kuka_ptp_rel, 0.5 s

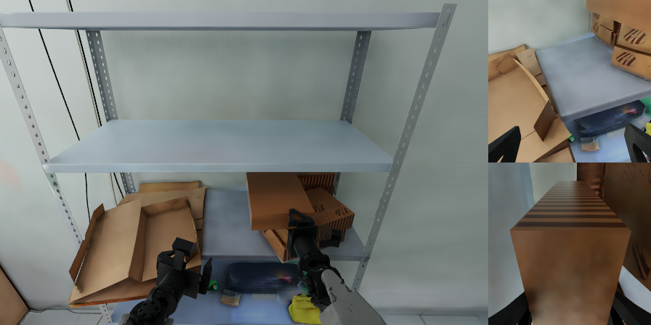R joints -11 -13 23 102 -101 16 -17, 699 -82 182, 99 15 1, 1 0 -100, 58. L joints -6 7 -1 -119 -5 35 15, 595 195 143, 95 -21 -25, -25 -96 -14, 88. Torso joints -39. Base. Head 0 28. Camera 147 61 664, 88 0 -47, 0 -100 0

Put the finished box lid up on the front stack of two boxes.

R: PTP_REL {A1 1.57, A2 -4.83, A3 -6.00, A4 0.67, A5 -5.84, A6 -5.50, A7 0.94}
R: GRIP(54.7)
L: GRIP(87.7)
